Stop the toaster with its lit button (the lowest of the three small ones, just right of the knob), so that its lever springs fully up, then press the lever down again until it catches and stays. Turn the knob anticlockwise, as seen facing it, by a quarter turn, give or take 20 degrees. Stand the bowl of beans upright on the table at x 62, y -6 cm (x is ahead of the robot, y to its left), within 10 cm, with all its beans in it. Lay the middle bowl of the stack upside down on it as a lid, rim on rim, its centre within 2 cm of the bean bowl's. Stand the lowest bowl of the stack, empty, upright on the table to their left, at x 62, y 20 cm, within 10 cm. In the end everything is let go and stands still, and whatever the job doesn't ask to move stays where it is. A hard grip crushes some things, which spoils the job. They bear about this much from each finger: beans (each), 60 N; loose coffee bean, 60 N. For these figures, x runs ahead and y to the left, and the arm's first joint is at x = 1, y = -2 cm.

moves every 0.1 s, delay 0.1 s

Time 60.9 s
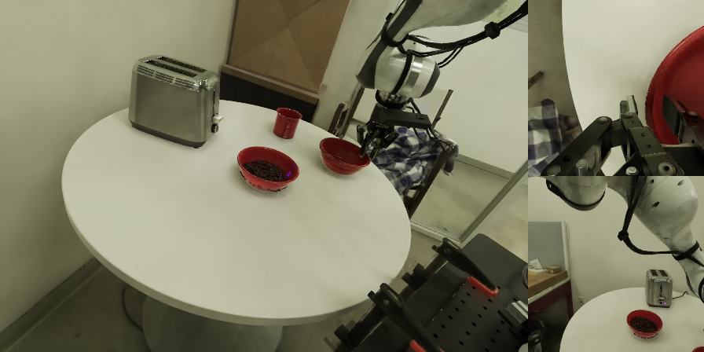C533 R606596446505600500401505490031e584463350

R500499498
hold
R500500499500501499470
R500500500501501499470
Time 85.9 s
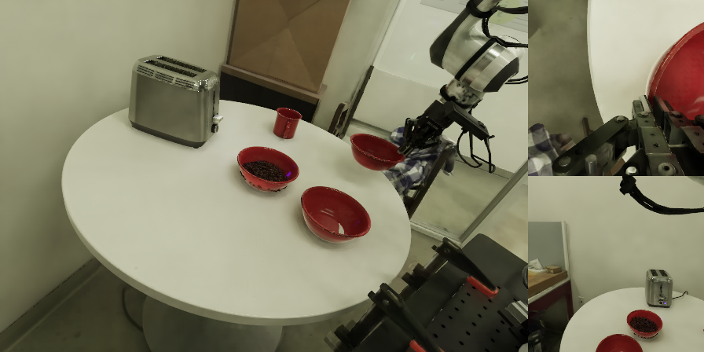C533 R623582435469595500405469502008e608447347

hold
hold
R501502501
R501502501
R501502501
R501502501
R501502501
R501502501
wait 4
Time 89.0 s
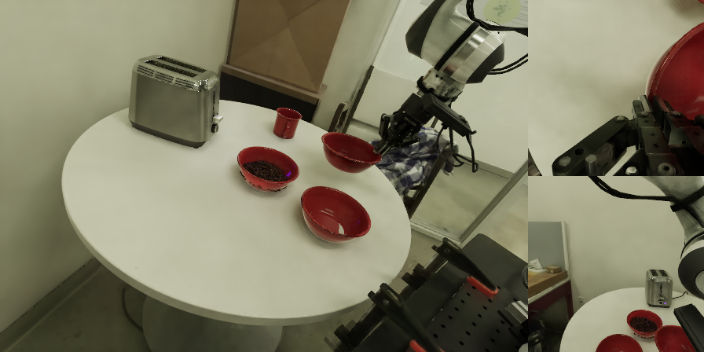C533 R595578417468595496405468496008e598434335

R467493469
R466492469503500500493
R464492469503499500493
R461493467
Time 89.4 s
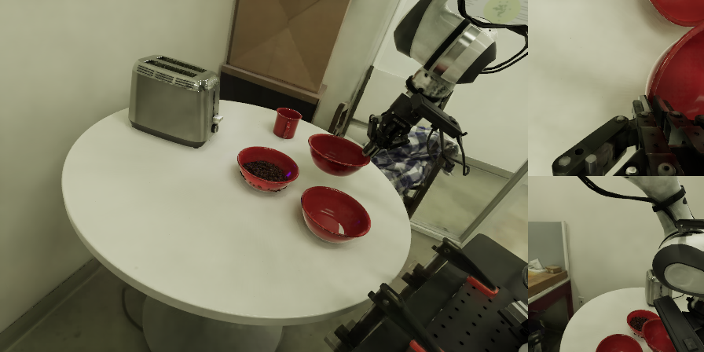C533 R585578410468594495406467495008e596431332

R468493471
R467493471503500499493
R466493471503499499493
R461493469
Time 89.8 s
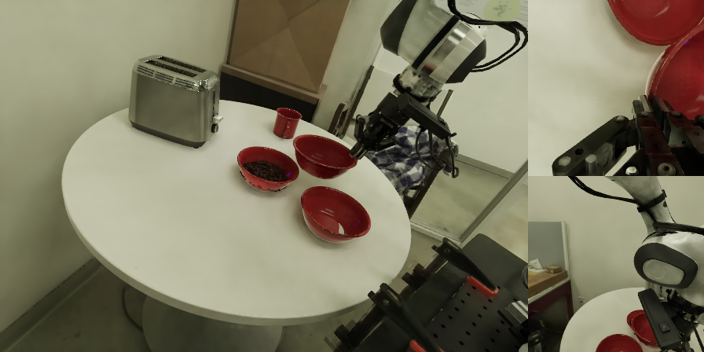C533 R574578404468594495406467493008e593429329

R468494473
R467494474502499499493
R466494474502499499493
R463494473503498500493
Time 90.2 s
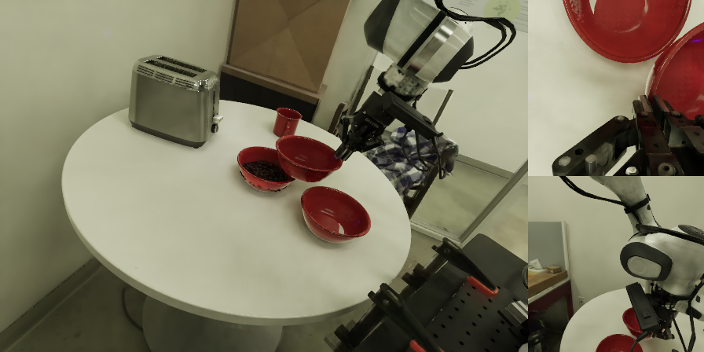C533 R563578398468594494406467490008e589428326

R470494477503499500493
R468494476503499499493
R467494477503499499493
R462494476503498499493
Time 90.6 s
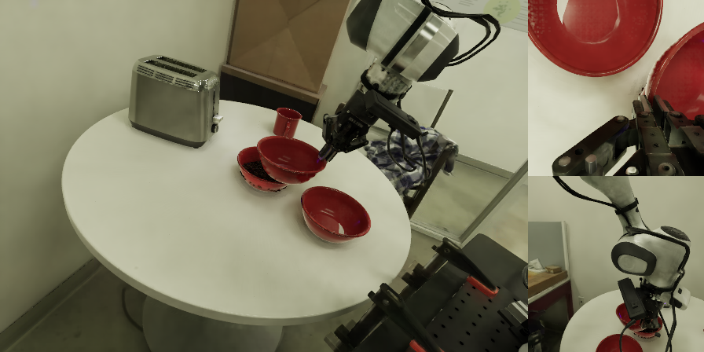C533 R552578393468594493406467488008e586428324

R469494478503499499493
R468494479503499500493
R467495480503498500493
R463496480502498500493
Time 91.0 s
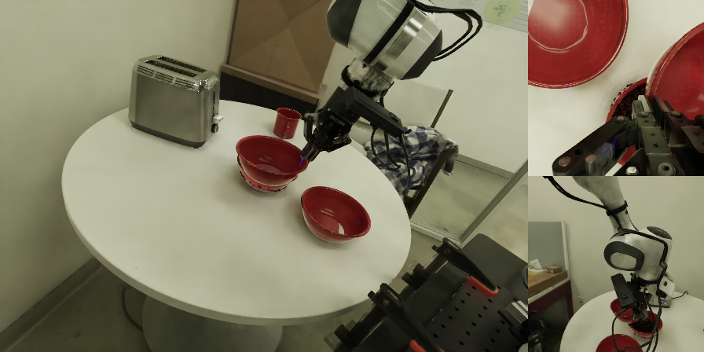C533 R540578388468594492407467485008e583428322

R469496483
R466496485503499499493
R463497487503498499493
R458498487503497499493
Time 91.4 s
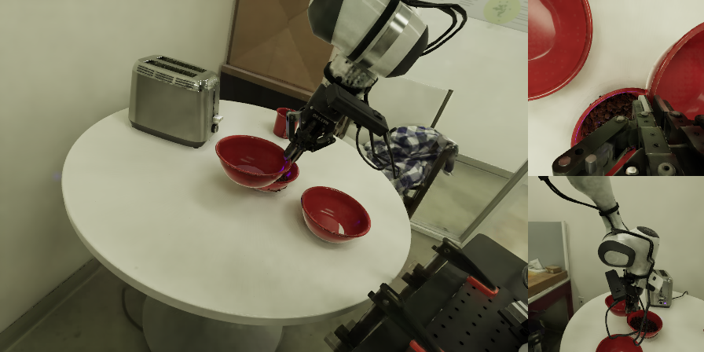C533 R530577383467594490408466482008e580428320

R466500490503497499493
R465502490503497499493
R464504490503497499493
R459504489503497499493
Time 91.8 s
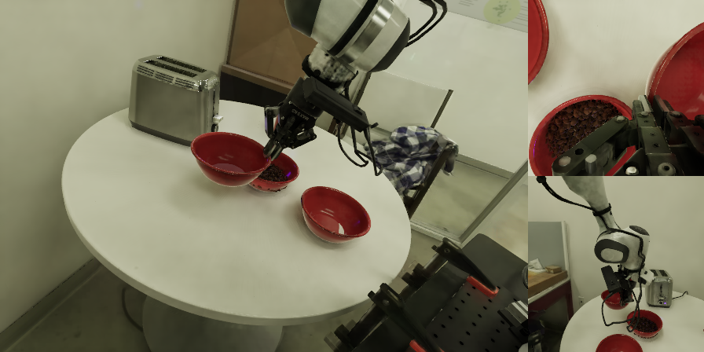C533 R518576379467594489408466479008e576428318

R466504492503498499493
R464509491503498499493
R463514491503497499493
R465516492503497499493
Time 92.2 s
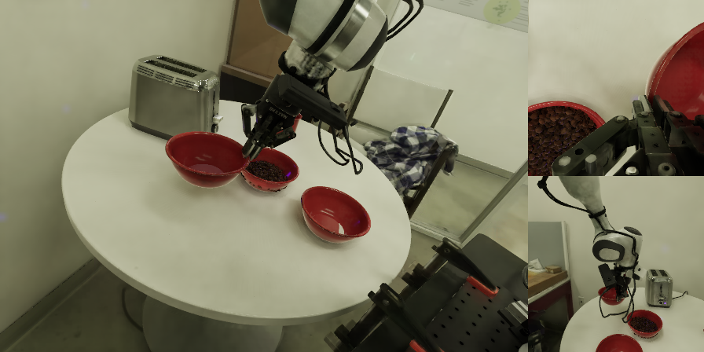C533 R507576376467594488409466476008e571431318

R468525493503498499493
R474531495503498499493
R480533497503499499493e483524515
R486532500503500500493e487523516
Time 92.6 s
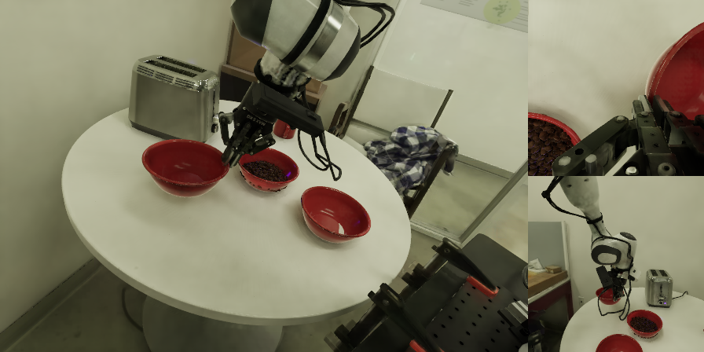C533 R498582373468594487410466473008e566436320

R491528501
R495523503
R497517503
R497512503
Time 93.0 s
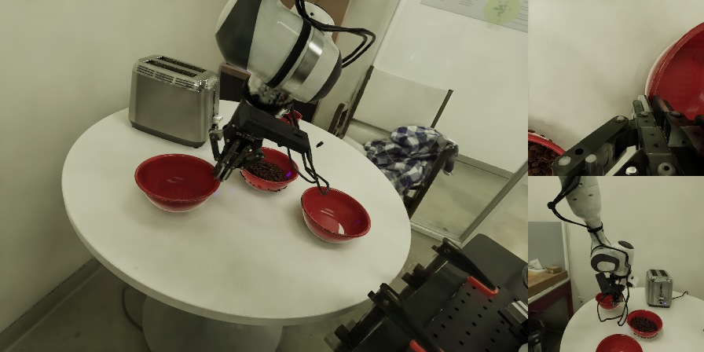C533 R496591372469594488409467473008e563441323

R497510502503499501493
R497509501503499501493
R498508501503499501493
R499508501503499501493
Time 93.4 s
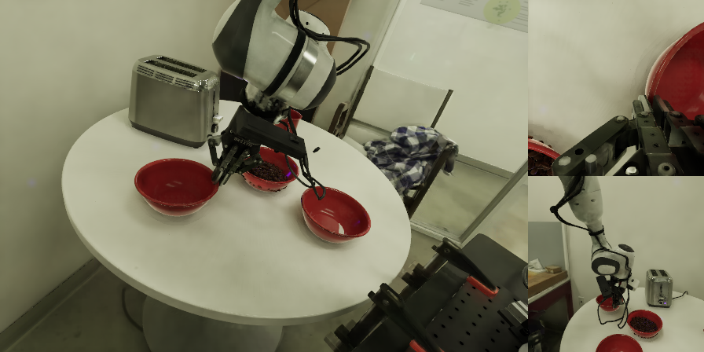C533 R495594372469594488409467474008e562444325

R499509501503499501493
R499506501503499501493
R499504501503499502493
R499502501503499502493
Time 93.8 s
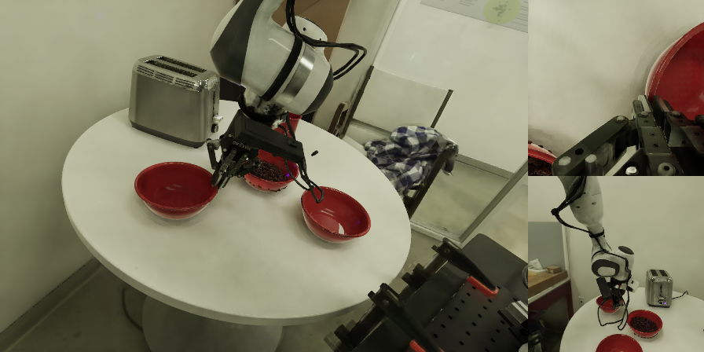C533 R495596373470595488409468474008e561445326

R500501500503499502493
R500501500502499501493
R500501499502499501493
R500501499502499501523
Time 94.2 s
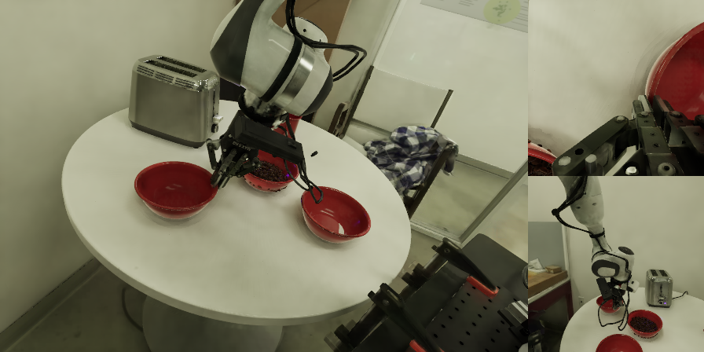C533 R495596373469594488409467474008e561446326

R500501499502499501523
R502500499501499500520
R503501498500500500511
R504501498
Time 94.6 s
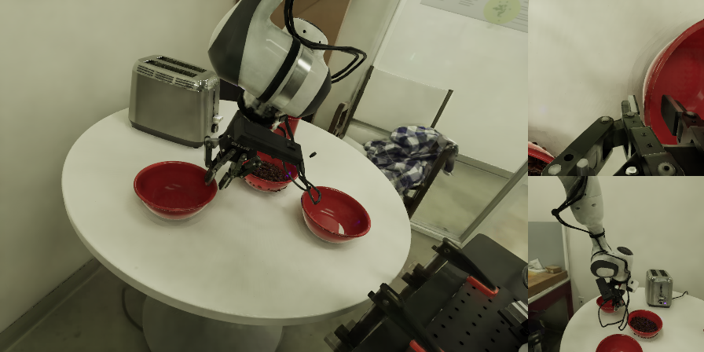C533 R494596373468594490410466472030e561446326

R504501498
R503501498
R501500498
hold
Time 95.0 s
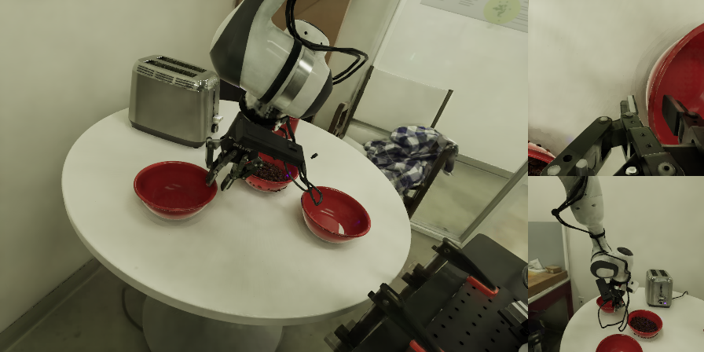C533 R495596373468594490410467472031e561446327

hold
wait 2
R506484502
R511469503
R522459504500499500500
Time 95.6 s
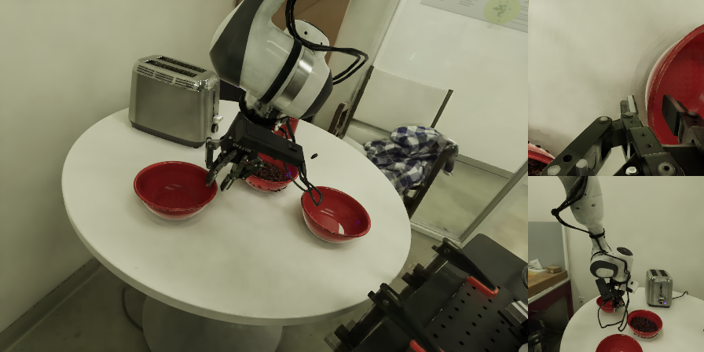C533 R495596373468594490410466472031e562445326

R532452504499498501500
R544461501497497502500
R552471499496496504500
R551482497495496504500
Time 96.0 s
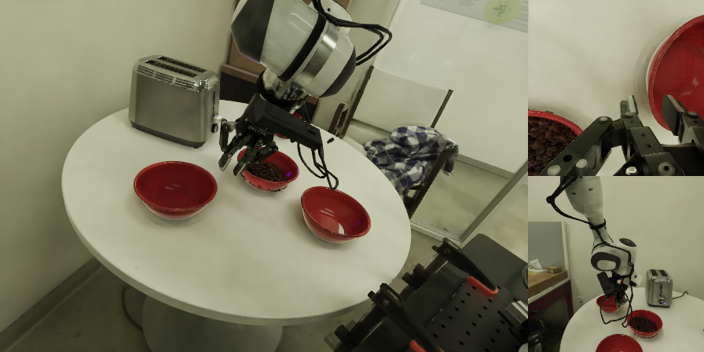C533 R502586376466594491411465472031e568438324

R549489495495495505500
R546493494495495506500
R545494494495494507500
R533493494496495506500
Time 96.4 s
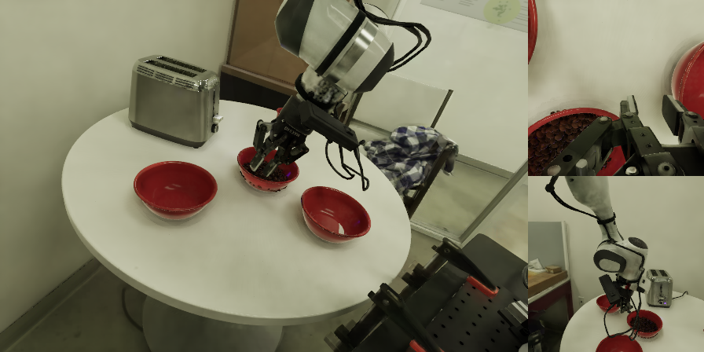C533 R518584377463592487413461470031e577433326

R534492496496496507500
R534491496496496507500
R540491497496495508500
R532491497497496506500
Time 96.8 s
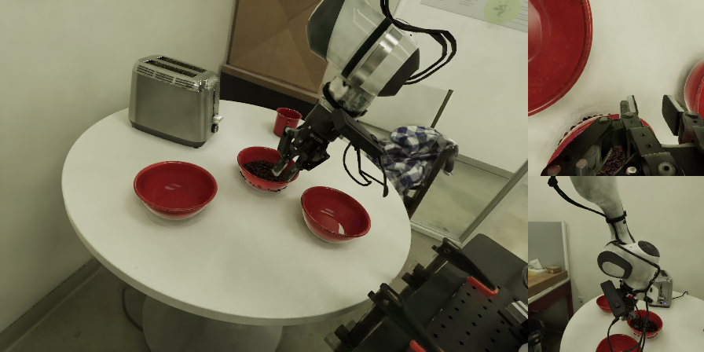C533 R530585377459590483417455468031e584432328

R534491498497496506500
R536492498497496507500
R541492498496496507500
R534492499497497506500
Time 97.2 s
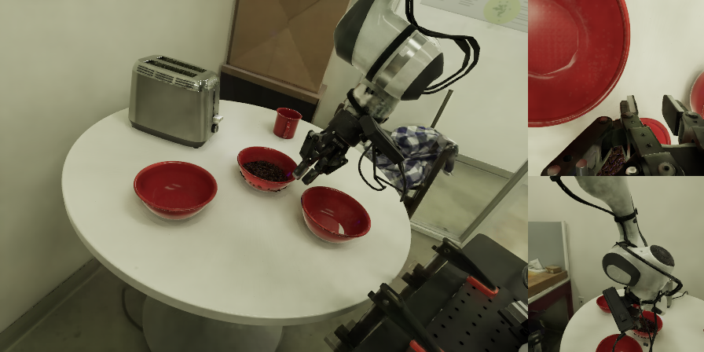C533 R541585377455587479420450466031e590431329

R536492500497497506500
R538492500497496506500
R543492499496495507500
R536493499497495506500
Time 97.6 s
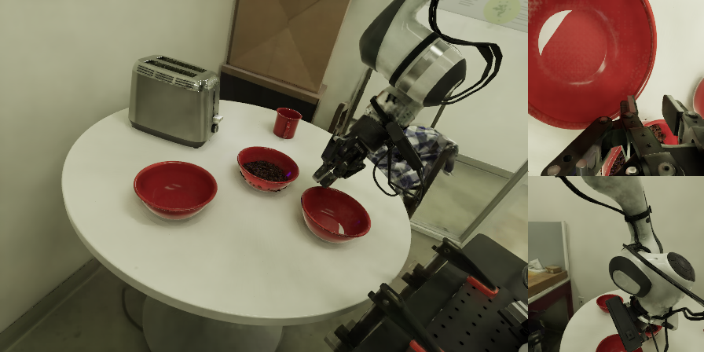C533 R553584378450583476425444465031e596431331

R535493500497495505500
R531494500497495504500
R528494500497495504500
R525495501497496504500
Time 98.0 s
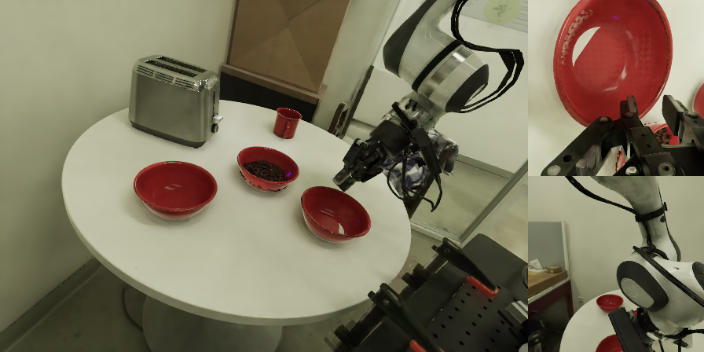C533 R563584378447581474428441464031e601431332

R520495503497497504500
R517496503497497503500
R514497504498497502500
R513498504498497502500
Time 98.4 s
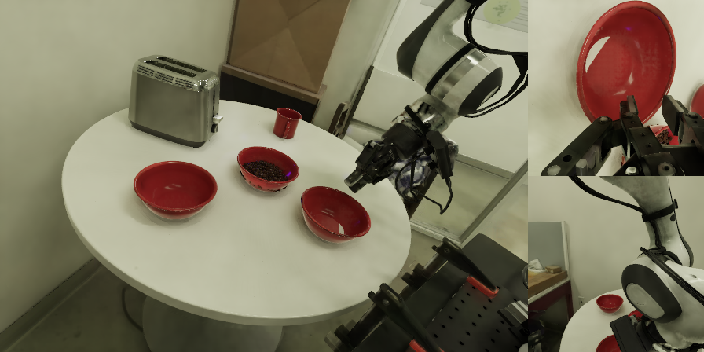C533 R568583378445579472430438463031e604431332

R512498504498497502500
R513499504497497502500
R514499504497497502500
R511500504497497502500
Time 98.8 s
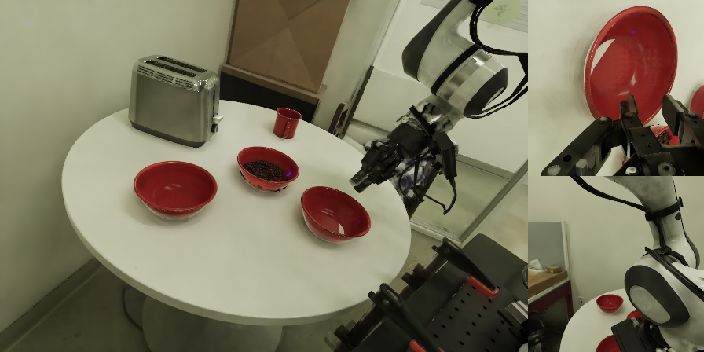C533 R571583378444578471431438463031e605431333

R508501503498498501500
R506501503498498501500
R504501503498498501500
R504500503498498501500
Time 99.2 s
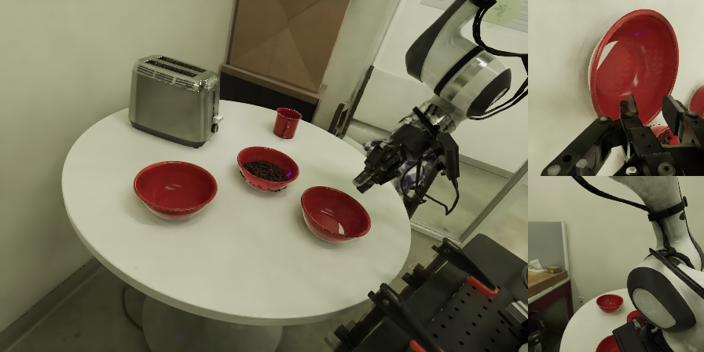C533 R572583378444578471432437463031e606431333

R504500503498498501500
R504500503
R503501503
hold
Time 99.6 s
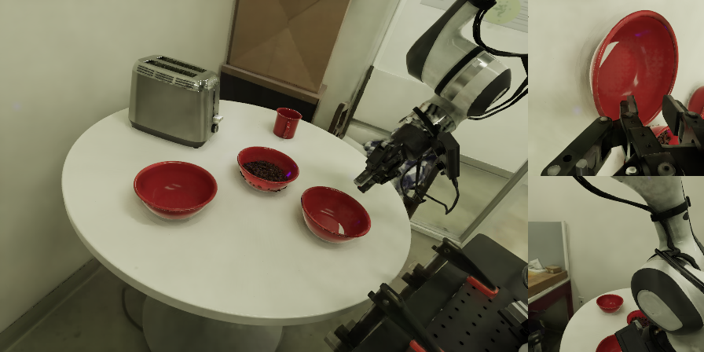C533 R573583379444577469433436462031e606432334

hold
hold
hold
hold
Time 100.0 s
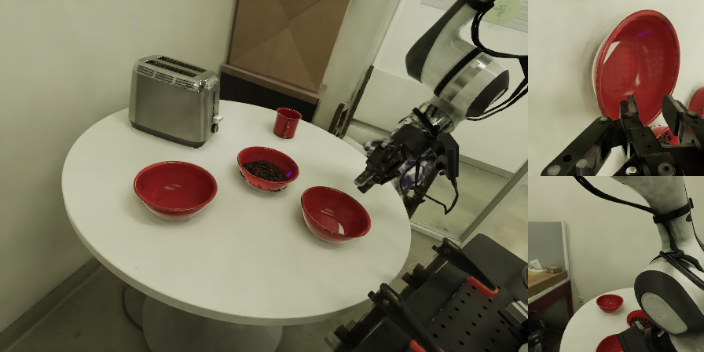C533 R574583379444576468434435462031e606432335

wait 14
R503501500497500504500
R506503501495500509500
R510506503491500516510
R516511507489500521510
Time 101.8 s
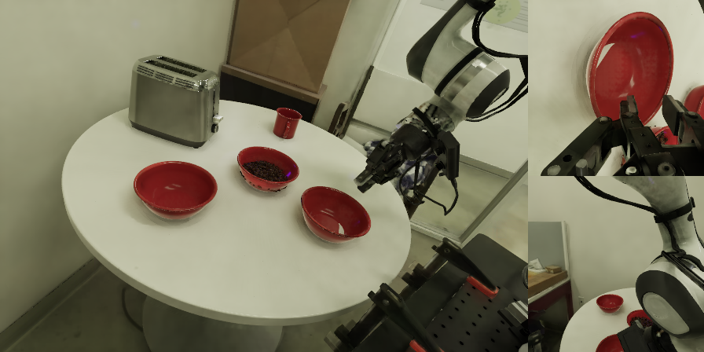C533 R573582378441573466436432465032e607434336

R519517510488500525513
R520522511488500526506
R518524512488500527510
R516524512488499528506
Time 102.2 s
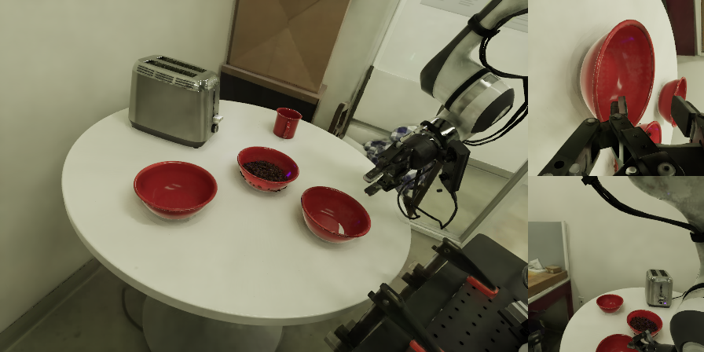C533 R578582378427554458451416476048e615443343

R514523513488499528510
R513523514489499528505
R511522514491500526508
R510520513492500525500
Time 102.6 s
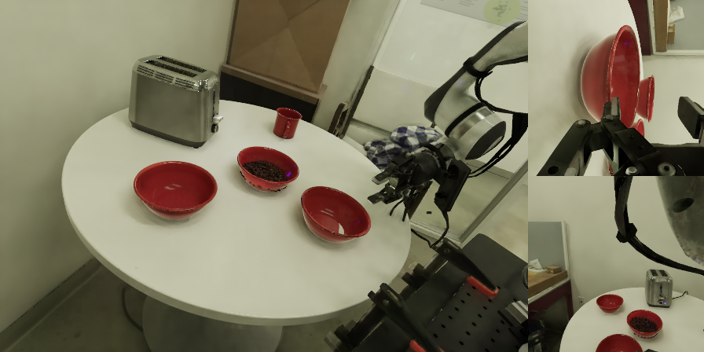C533 R582585380417529452473404489059e625461352

R501517508495500518512
R494513504498500512507
R490509502501500508506
R488504501502500505500
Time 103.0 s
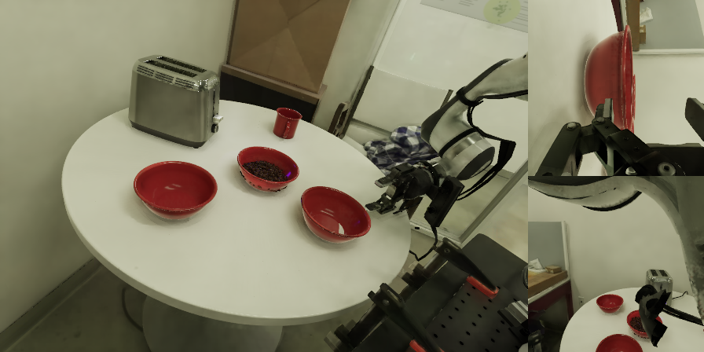C533 R583589380414513451487401497071e631476355

R489502501502501504500
R490502499502501504500
R491503498502501503500
R490504497502501503500
